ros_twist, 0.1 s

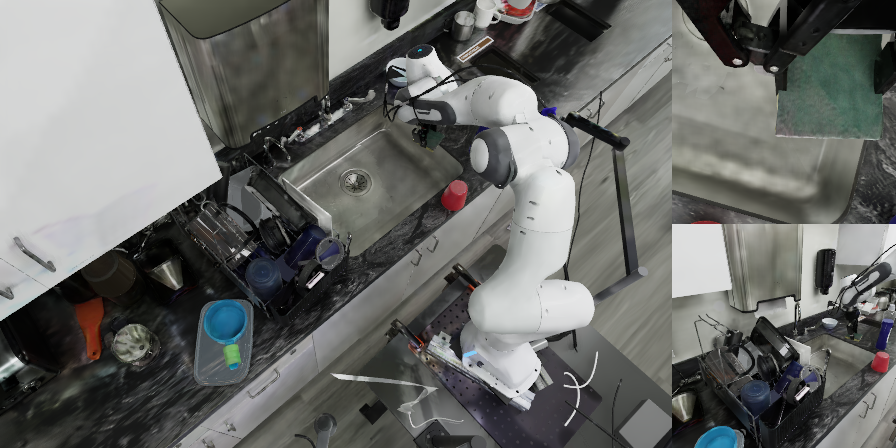R 557 -355 239, -23 -11 -97, 24 -97 6, 62. Camera 49 510 1491, 34 -31 -89, -67 -74 0

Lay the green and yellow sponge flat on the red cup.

twist: {linear: {x: -0.088, y: 0.064, z: 0.038}, angular: {x: 0.00, y: 0.01, z: -0.39}}
gripper: {position: 0.022}
